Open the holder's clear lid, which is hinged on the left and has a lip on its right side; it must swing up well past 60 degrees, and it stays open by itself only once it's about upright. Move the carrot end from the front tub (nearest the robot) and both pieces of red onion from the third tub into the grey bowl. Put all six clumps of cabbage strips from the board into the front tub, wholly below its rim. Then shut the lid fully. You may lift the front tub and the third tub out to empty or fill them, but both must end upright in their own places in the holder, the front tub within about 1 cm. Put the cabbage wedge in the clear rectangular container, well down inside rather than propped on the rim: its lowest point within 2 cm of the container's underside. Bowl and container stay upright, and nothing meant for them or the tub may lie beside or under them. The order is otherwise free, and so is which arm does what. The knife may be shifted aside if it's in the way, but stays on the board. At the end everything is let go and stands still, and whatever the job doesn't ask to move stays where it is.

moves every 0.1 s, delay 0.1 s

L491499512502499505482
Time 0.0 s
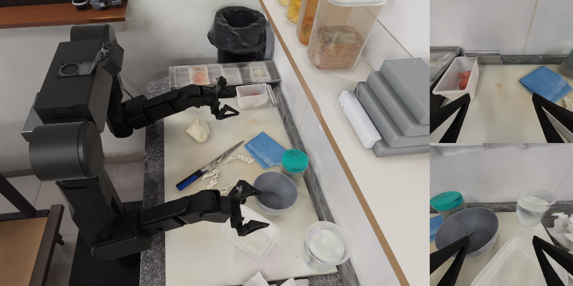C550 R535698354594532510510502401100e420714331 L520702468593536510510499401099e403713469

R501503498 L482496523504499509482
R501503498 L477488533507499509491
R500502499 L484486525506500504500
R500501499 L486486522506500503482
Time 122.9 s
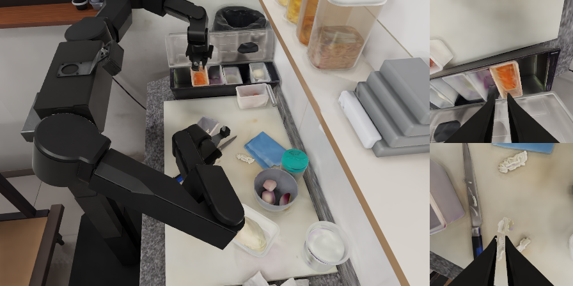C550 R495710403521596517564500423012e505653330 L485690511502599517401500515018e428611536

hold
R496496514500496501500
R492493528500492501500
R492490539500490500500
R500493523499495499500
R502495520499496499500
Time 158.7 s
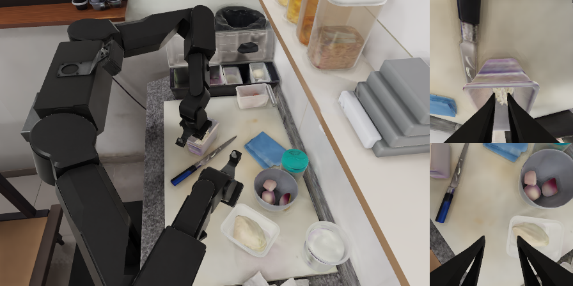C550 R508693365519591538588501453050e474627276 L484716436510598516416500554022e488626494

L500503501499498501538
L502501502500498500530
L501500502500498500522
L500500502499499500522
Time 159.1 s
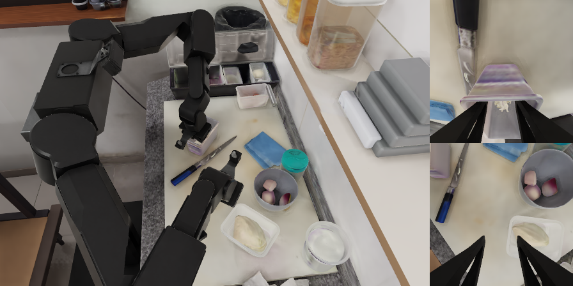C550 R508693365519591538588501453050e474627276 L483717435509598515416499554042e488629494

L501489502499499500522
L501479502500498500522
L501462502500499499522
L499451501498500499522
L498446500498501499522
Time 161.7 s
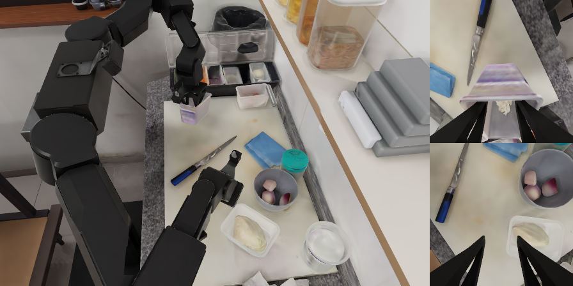C550 R508693365519591538588501453050e474627276 L477689451501598482410508542042e457611524

L500500527493490501521
L499498524490494502521
L501500529493491501521
L502502532502489500521
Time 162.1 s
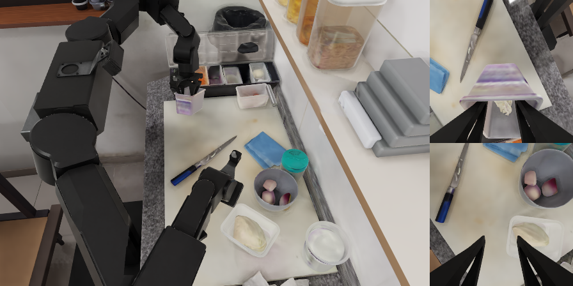C550 R508693365519591538588501453050e474627276 L473688462500595469406510533042e439613534

L499500531508492501521
L496499537509491501521
L499500528506492500521
L499501526505492501521
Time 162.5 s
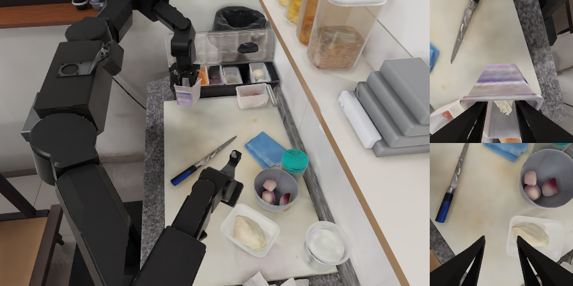C550 R508693365519591538588501453050e474627276 L471688474502598478403507524042e428612537

L497501532508492502521
L497501541509489501521
L499501528505491500521e480505503
L499501527505492500521
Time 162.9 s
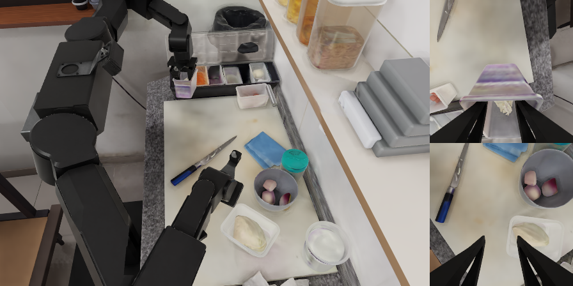C550 R508693365519591538588501453050e474627276 L469688485502599489401504516042e420612538

L496502533508492501521
L495502541509489501521
L499501528505492501521
L499501528505492501521
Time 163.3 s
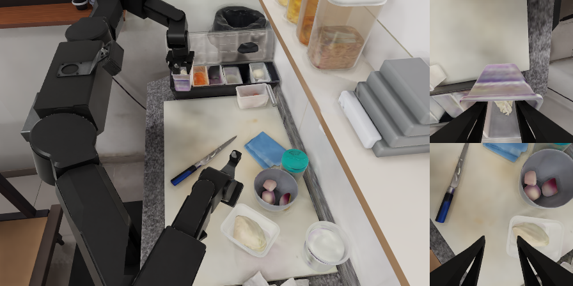C550 R508693365519591538588501453050e474627276 L466689497502600499400502508042e412613539

L497502533508492501521
L495502537508490501521
L495502530506492501521
L499505523505494500521
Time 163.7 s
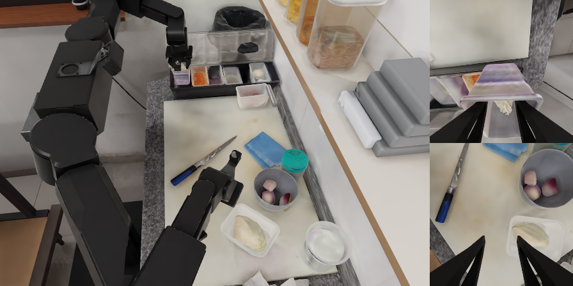C550 R508693365519591538588501453050e474627276 L464689507500600509400500500042e407613539

L499509519504495500521
L498510516502495501521
L497509514502495502521
L497509513502496501521
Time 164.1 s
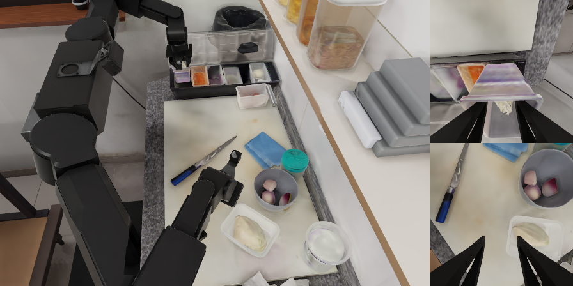C550 R508693365519591538588501453050e474627276 L464691513500599513400501496042e406614539

L498508512502497501521
L496507511502496502521
L498507511502496501521
L498508512502497501521
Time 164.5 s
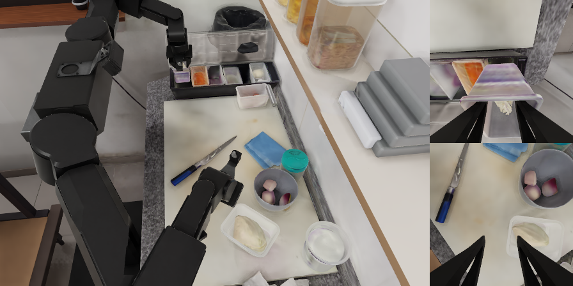C550 R508693365519591538588501453050e474627276 L464693515500599516400501494042e405614539

L497506510501497501521
L497504507501497502521
L498503506501497501521
L499503505500498501521
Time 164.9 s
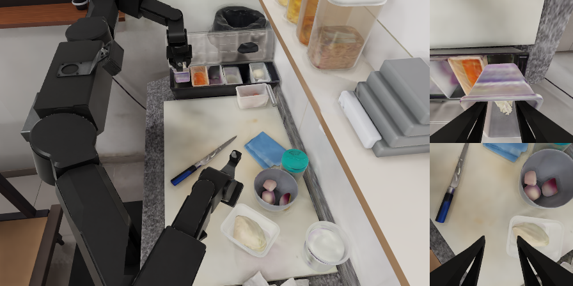C550 R508693365519591538588501453050e474627276 L463694517500599517400501492042e405614539

L499503505500498501521
L499503505501498501521
L499502504501499501521
L500501502500500500521
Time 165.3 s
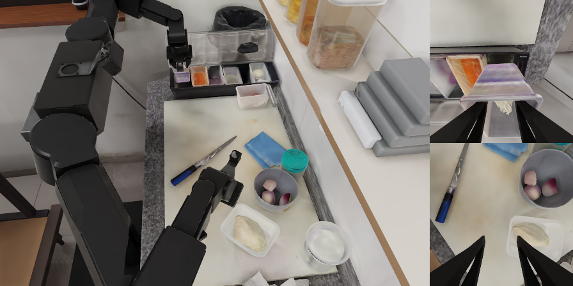C550 R508693365519591538588501453050e474627276 L463695517499599517400500491042e405614539

L501500501500500500521
L500500501500500500521
L500500500500500500521
L500500499500500500521
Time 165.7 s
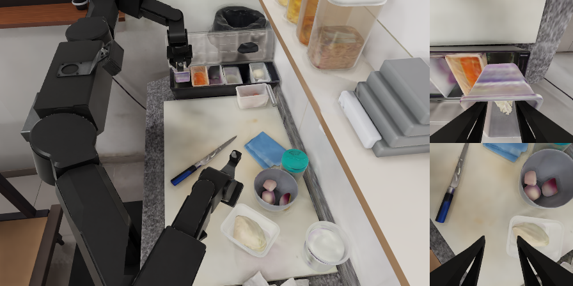C550 R508693365519591538588501453050e474627276 L463695518499598518400500491042e405614539

L500500499500500500521
L500501496500500500521
L499503493500500500521
L498511493499501501521
L498518494499502501521
L499525495500502501521
